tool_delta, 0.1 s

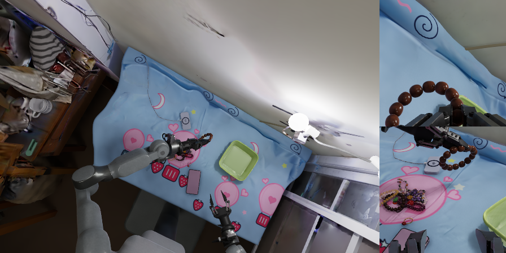R 141 1319 -253, -24 53 81, 96 0 28, 60. L 104 1343 25, 87 45 19, 49 -82 -31, 13. Camera 1480, 0 100 8, 100 0 0

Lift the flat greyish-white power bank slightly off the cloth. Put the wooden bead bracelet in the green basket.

R500500500500500500501 L481528518502494521487
